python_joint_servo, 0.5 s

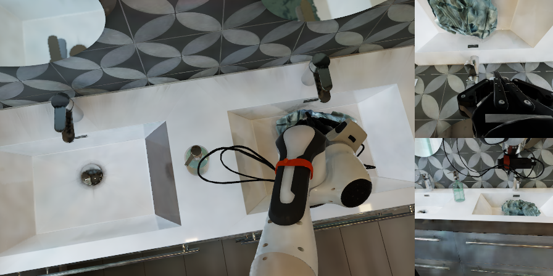R joints -1 6 -14 -122 66 157 -83, 663 -158 293, 68 16 -72, -22 97 0, 0. Camera 294 74 1375, 25 3 -97, 12 -99 0
arm.servo_j([-0.012, 0.109, -0.252, -2.135, 1.156, 2.744, -1.445])
arm.gripper.move(0.000)

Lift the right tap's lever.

arm.servo_j([-0.125, 0.324, -0.269, -1.912, 1.274, 2.607, -1.614])
